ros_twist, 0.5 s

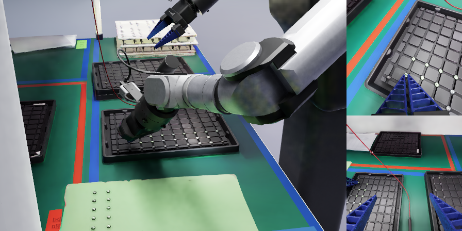R 328 -386 230, 81 11 -58, 12 -99 -2, 103. L 424 -122 37, 34 -62 -71, -88 -48 0, 7. Camera 467 914 616, -14 -89 -44, -99 15 0

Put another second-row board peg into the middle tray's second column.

right_twist: {linear: {x: 0.000, y: 0.000, z: 0.000}, angular: {x: 0.00, y: 0.00, z: 0.00}}
right_gripper: {position: 0.103}
left_twist: {linear: {x: -0.003, y: -0.018, z: -0.010}, angular: {x: 0.00, y: 0.00, z: 0.00}}
left_gripper: {position: 0.000}
